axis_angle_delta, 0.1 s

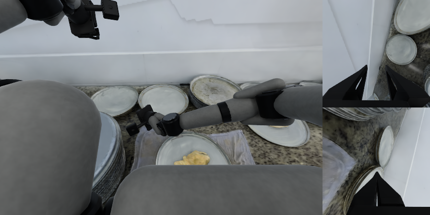R 455 167 144, 59 58 -56, 40 39 83, 0. L 559 297 491, 77 6 -64, -62 -15 -77, 46. Base. Camera 63 60 609, 70 0 -72, 0 -100 -1

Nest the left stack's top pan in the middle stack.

right position: 0.0 0.0 0.0; rotation: -0.44 0.90 0.06 0.1
left position: 0.0 0.0 0.0; rotation: 0.10 -0.65 -0.75 0.2; gripper: 4.5
base: 0.6 0.8 -0.2
